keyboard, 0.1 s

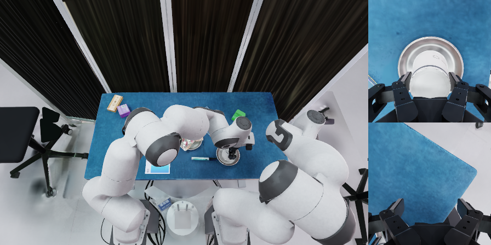R 501 1026 420, 0 100 3, 51 3 -86, 85. L 264 1130 440, 1 100 0, -3 0 -100, 58. Camera 1199, 1 88 48, 100 -1 0

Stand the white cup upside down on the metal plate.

-
